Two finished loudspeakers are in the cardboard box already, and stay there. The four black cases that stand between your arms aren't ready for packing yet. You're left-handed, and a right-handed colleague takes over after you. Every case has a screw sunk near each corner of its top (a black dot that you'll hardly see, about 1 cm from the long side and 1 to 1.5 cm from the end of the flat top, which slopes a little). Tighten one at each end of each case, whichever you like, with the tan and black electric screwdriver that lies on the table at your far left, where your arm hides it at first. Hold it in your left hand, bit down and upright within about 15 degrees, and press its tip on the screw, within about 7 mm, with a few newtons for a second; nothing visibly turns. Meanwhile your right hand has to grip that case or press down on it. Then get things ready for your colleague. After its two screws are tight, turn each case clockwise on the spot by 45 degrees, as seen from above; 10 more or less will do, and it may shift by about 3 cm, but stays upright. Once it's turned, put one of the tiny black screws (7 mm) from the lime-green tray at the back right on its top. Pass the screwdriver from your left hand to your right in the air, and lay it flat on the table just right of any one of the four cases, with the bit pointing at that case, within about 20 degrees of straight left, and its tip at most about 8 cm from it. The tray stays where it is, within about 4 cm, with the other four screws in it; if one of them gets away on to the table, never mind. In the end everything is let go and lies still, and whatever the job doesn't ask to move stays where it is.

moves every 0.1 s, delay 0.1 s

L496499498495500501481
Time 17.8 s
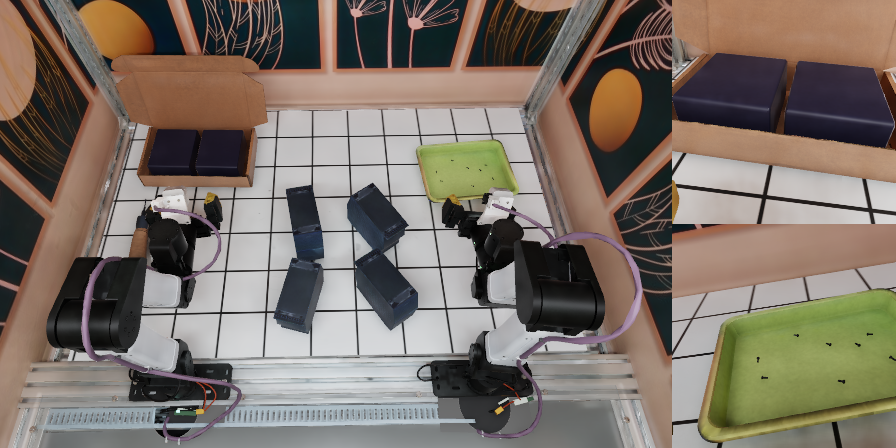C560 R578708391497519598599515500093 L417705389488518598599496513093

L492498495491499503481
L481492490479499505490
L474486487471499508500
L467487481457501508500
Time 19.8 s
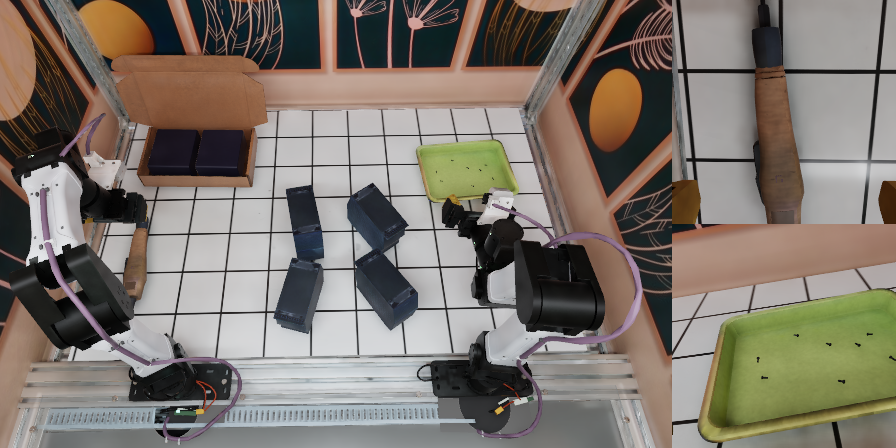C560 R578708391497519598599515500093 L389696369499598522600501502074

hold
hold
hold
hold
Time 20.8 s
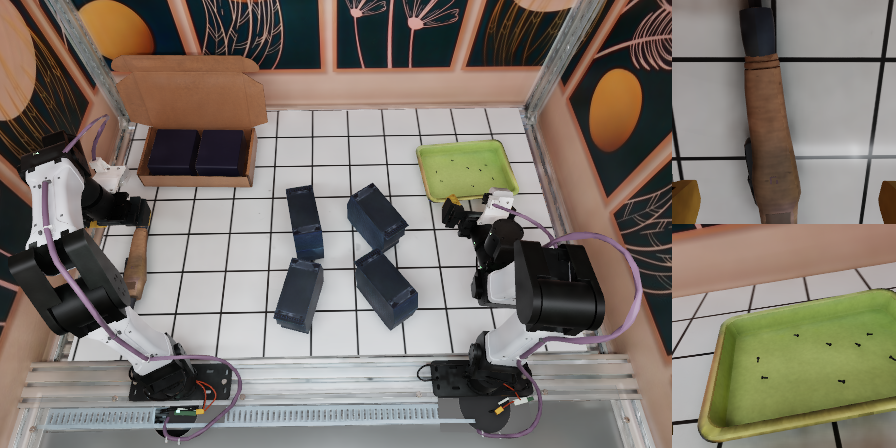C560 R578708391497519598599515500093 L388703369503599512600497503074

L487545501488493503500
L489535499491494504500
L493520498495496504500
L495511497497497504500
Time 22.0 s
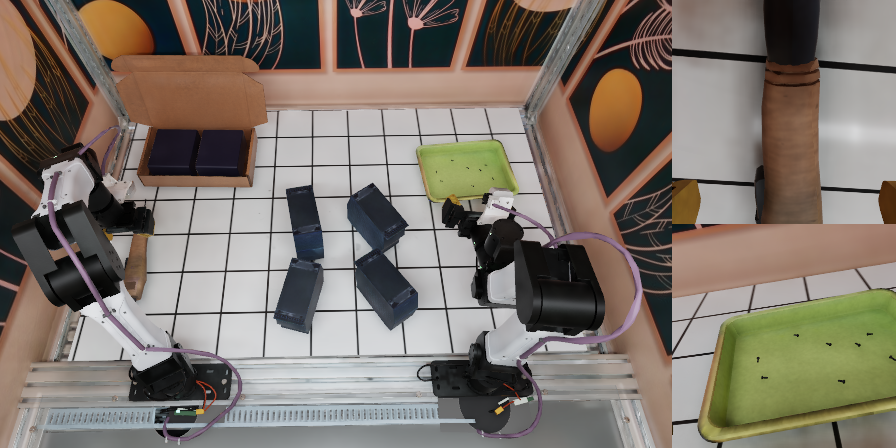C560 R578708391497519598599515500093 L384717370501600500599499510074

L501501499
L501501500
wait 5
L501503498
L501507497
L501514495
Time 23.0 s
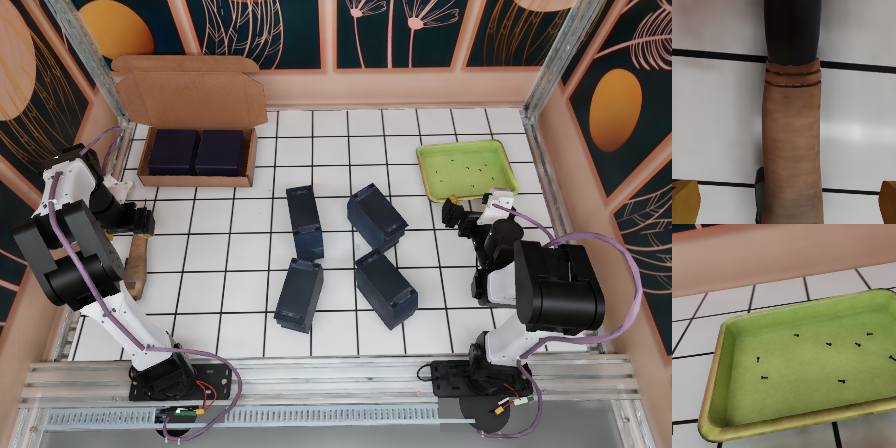C560 R578708391497519598599515500093 L384718370501600499599500510074

L500518496
L499523497
L498526499
L497525501
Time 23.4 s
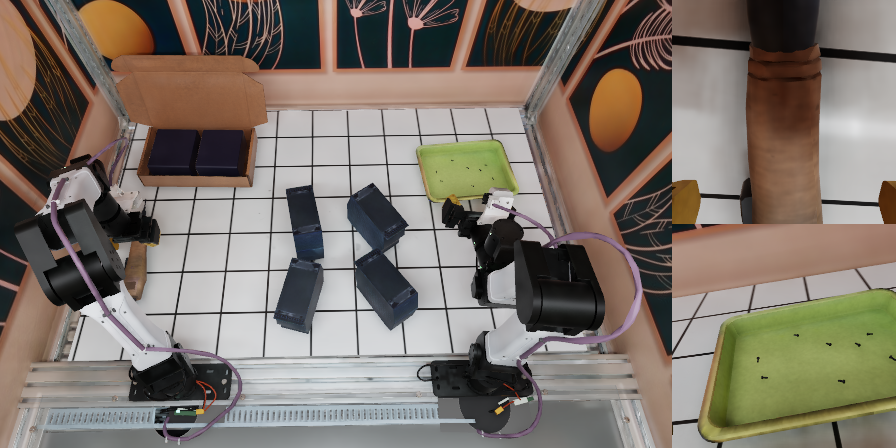C560 R578708391497519598599515500093 L386725367502600497599499510074

L496522504
L495515506503500502500
L495510506503500502500
L496505504502500501460
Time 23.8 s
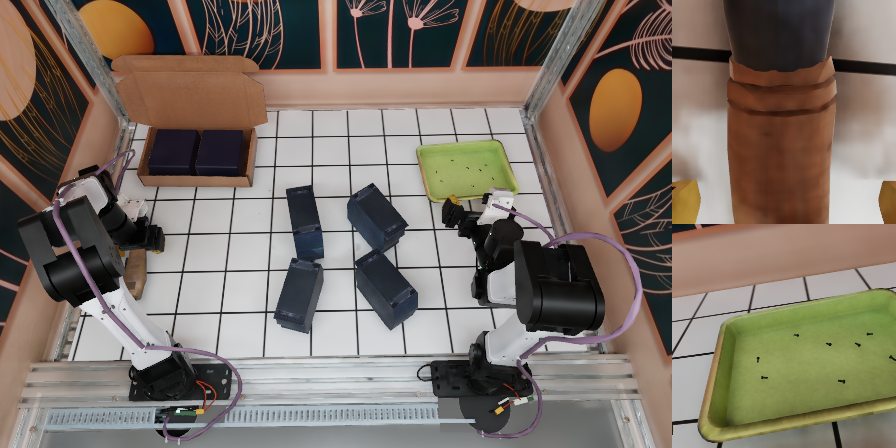C560 R578708391497519598599515500093 L386732366502600498599499511074

L497502502501500501460
L497501500501500501460
L498500500500500500463
L498500500501500500464
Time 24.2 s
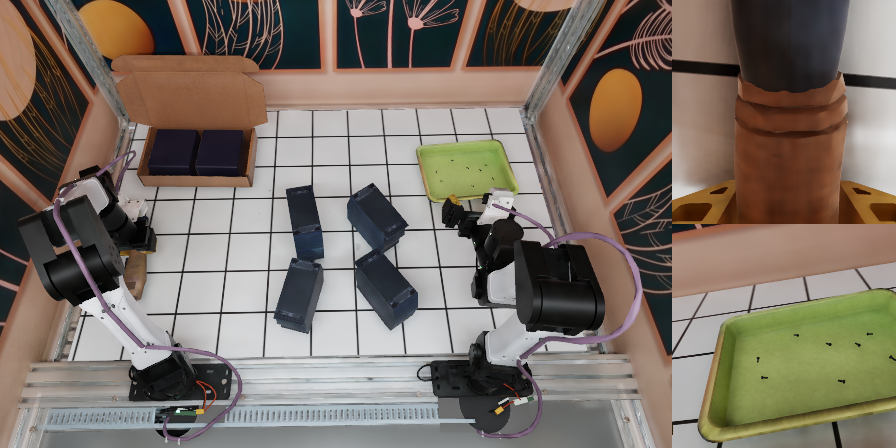C560 R578708391497519598599515500093 L385733367500600498599500511036

L498500500501500500464
L499497500
L499493500
L501487500500503500490
L502481500500506500490
L505476500500514500490
L507472500501521500490
L512473500501530500490
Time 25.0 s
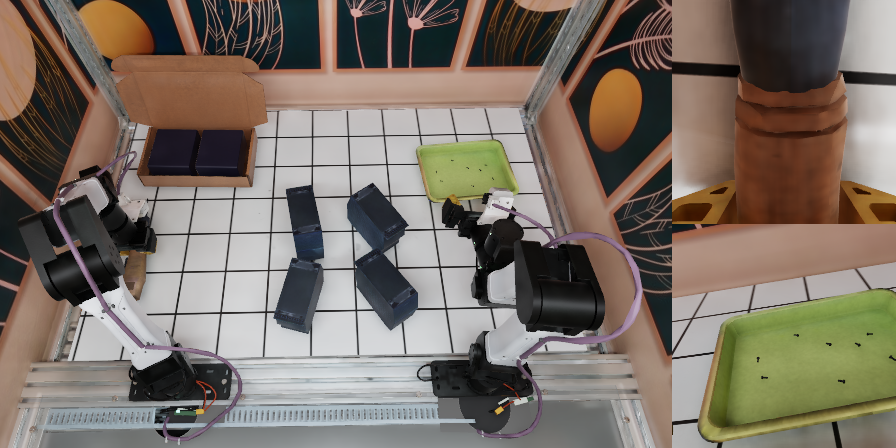C560 R578708391497519598599515500093 L385732367501600498600499505036

L516473501501536501490
L518473502502540501490
L518473501502542501490
L517474498502543501490
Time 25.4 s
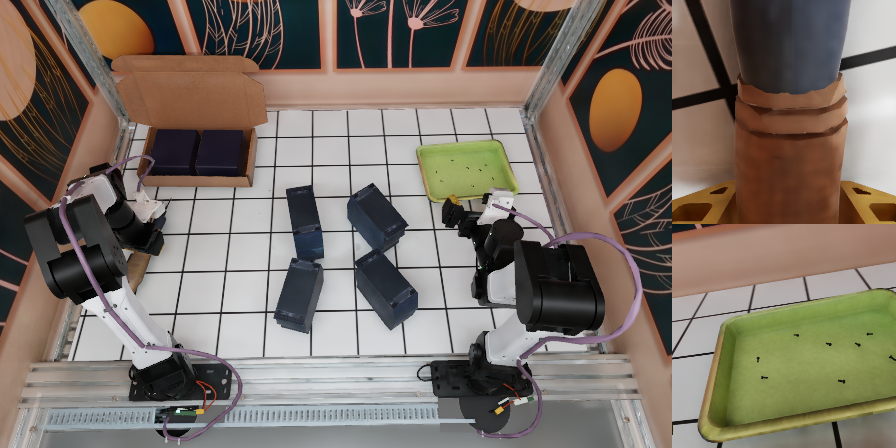C560 R578708391497519598599515500093 L390732368501600497596498474036

L516476496502543500490
L515480494502539500490
L514483494502535500490
L511487495502526501490
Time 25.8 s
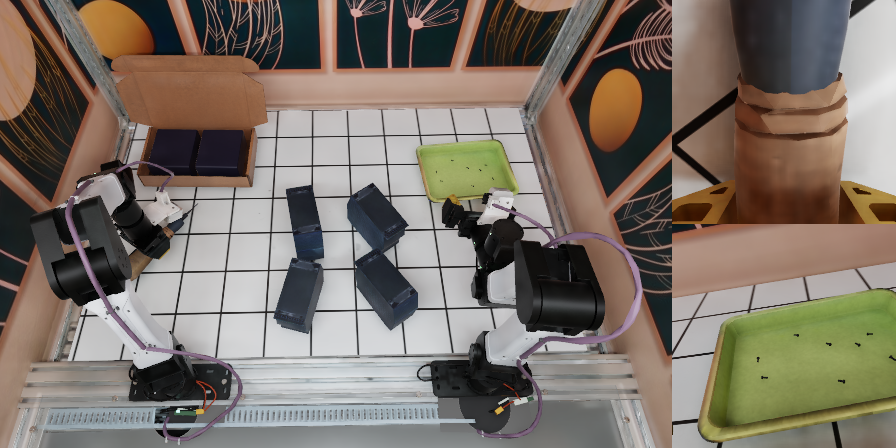C560 R578708391497519598599515500093 L394731368501600497579497439036

L508490498503520501490
L504492502504513501490
L502495504505508501490
L501497505505506501490
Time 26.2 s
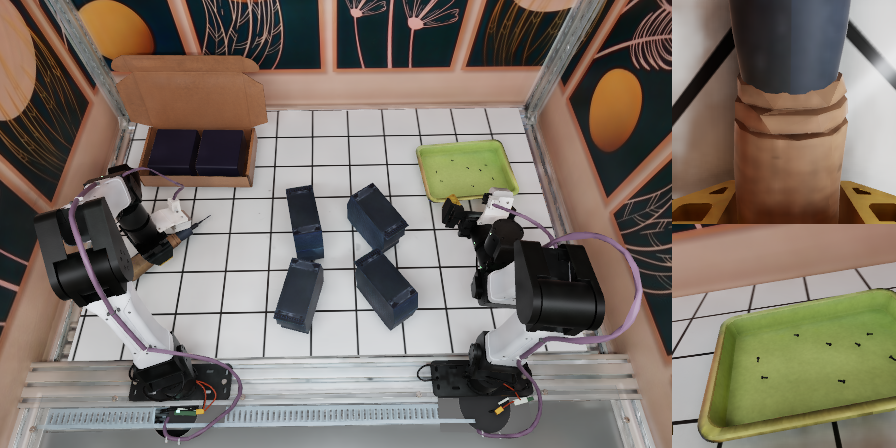C560 R578708391497519598599515500093 L397733366501600495568495427036

L500498505505505501490
L500498505504504501536
L501498504504504501536
L500498504503504501531
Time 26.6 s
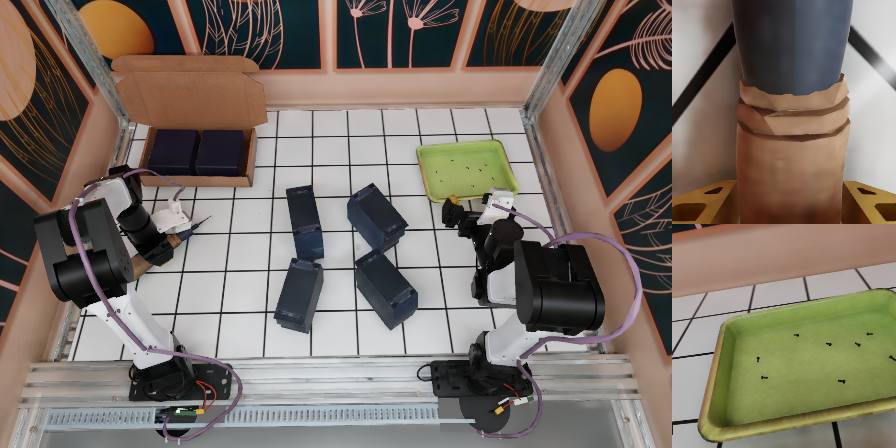C560 R578708391497519598599515500093 L397733366501600496567497426055

L501497502502503500500
L501497501502503500500
L501497501502503500500
L501497501
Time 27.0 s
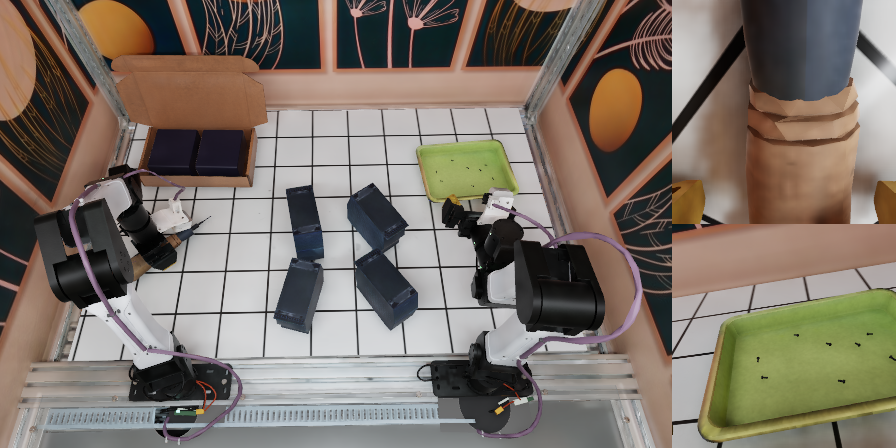C560 R578708391497519598599515500093 L397733367500600497566498425070

L501493501
L502488501
L502477501501497500500
L502467501501494500500
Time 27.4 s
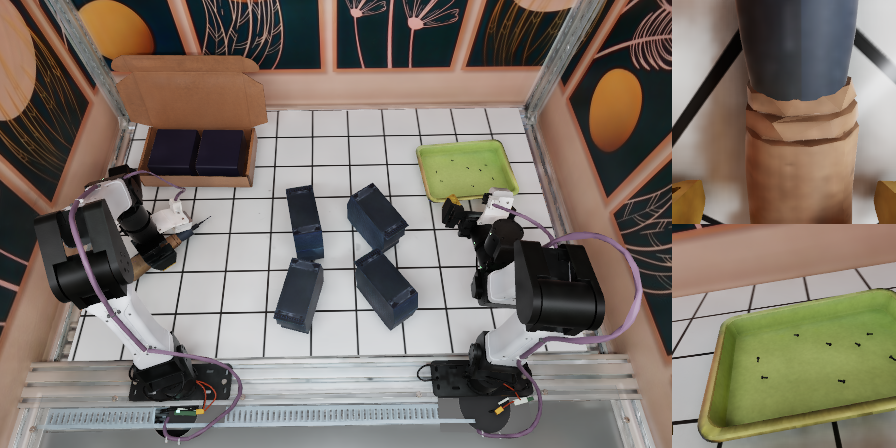C560 R578708391497519598599515500093 L397733367500600498564499423070

L501459501501482500500
L501454501501470499500
L501461498499451499500
L503469494498436498500
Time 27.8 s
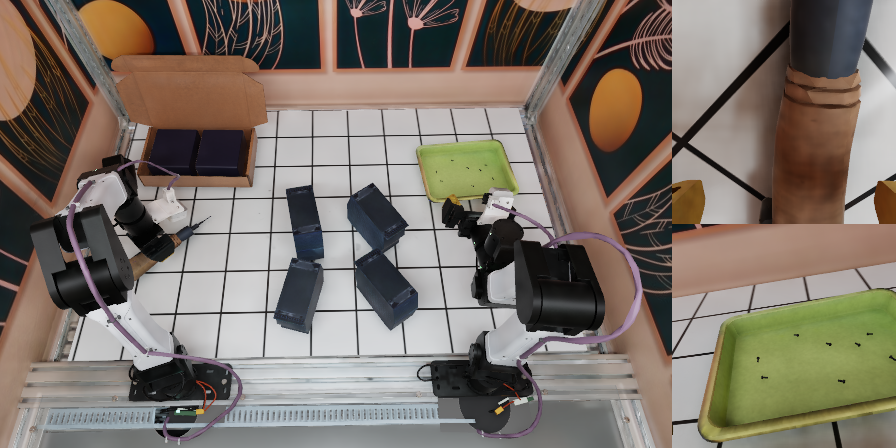C560 R578708391497519598599515500093 L396725369499600501575502434071

L503475493498424497500
L503477493499418498500
L502475496500414499500
L501474498501412499500
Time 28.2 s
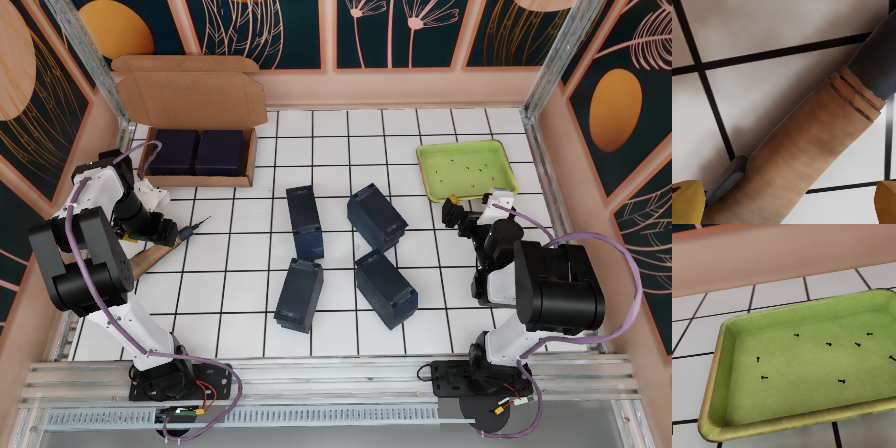C560 R578708391497519598599515500093 L397721368499600498600501494071

L501474499501411499500
L501474499501410499500
L501474499500409498500
L501474498501409498500
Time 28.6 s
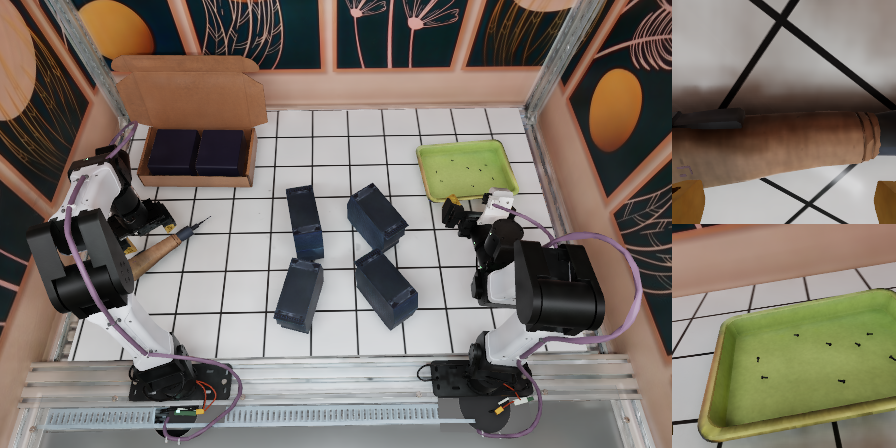C560 R578708391497519598599515500093 L397718368499600498580502560071

L501474498501409497500
L501475497500409497500
L499475497500416497500
L499476497500423498500
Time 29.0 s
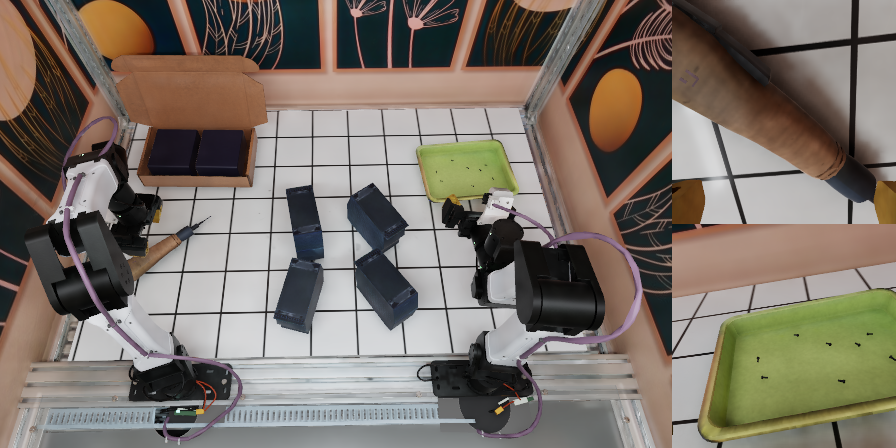C560 R578708391497519598599515500093 L397715369501600499500501600071

L499479496500438498500
L499480495500452498500
L499482496500468499500
L498483496500480499500
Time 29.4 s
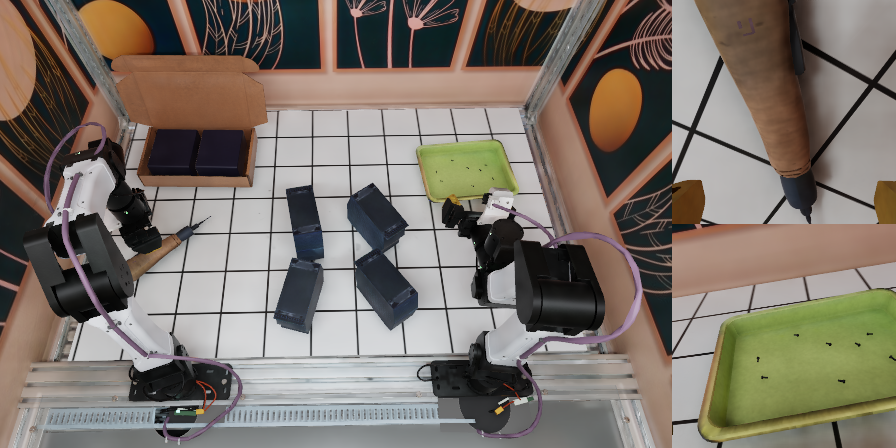C560 R578708391497519598599515500093 L397713369502600500451501587071

L498483496500487499500
L498484496500491499500
L499484495500493500500
L499485495500495500500
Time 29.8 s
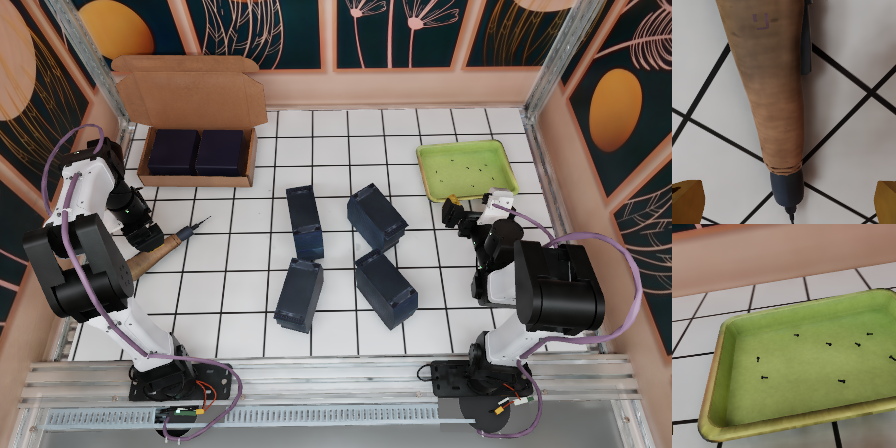C560 R578708391497519598599515500093 L397712369502600500439501579071

L499487495500496500500
L499492496
L500497496
L501500498
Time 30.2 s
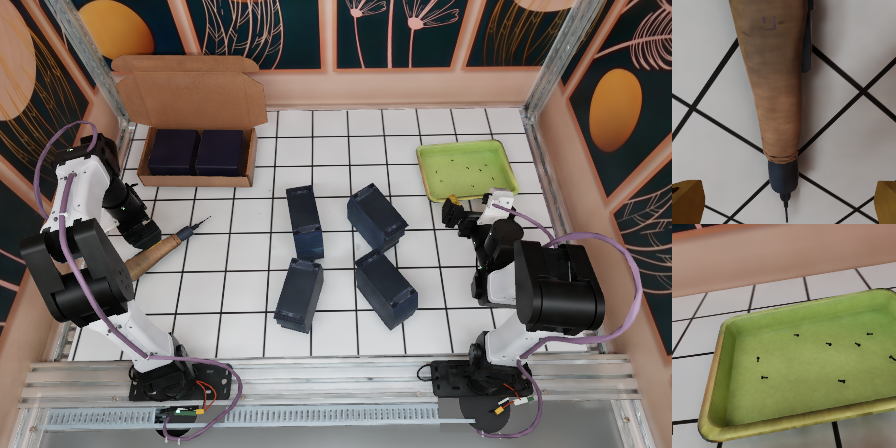C560 R578708391497519598599515500093 L397708368502600501436500577071

hold
hold
hold
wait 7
R496496497500498500460 L500506501
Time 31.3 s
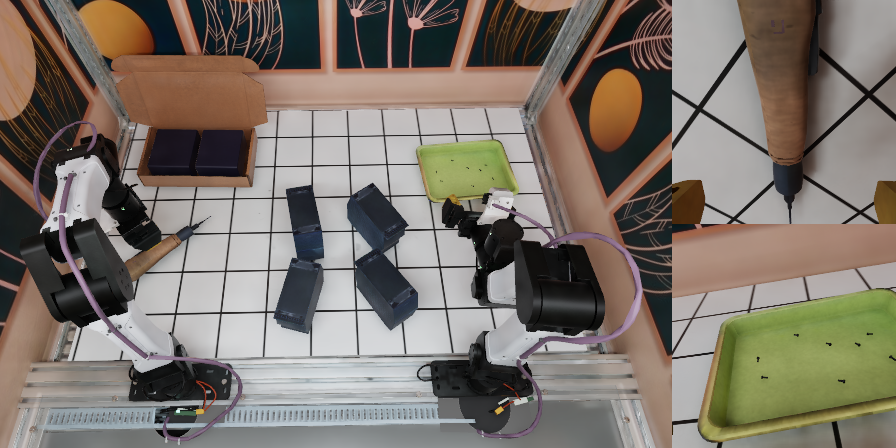C560 R578708391497519598599515500093 L397708367503600500435501576071

R491493495500496499460 L501512501501500499500
R480484488499492498460 L501525500501499499500
R470475482499488497460 L502539499501498498500
R456469475498482495460 L502550499502497498500
